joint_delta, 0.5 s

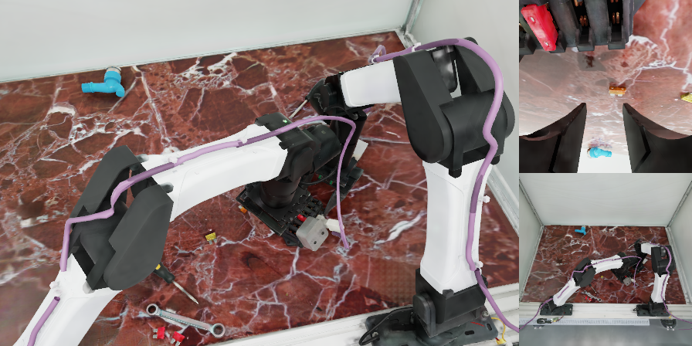R joints 9 118 71 -56 -17 51, 266 -185 10, -26 25 -93, 69 72 0, 53. L joints -61 139 117 -67 -10 79, 282 -74 35, 15 6 -99, -63 77 -5, 38. Camera -118 -3 724, 55 -11 -83, -19 -98 0

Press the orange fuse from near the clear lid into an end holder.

R499520488547558502459 L500502494475498509500
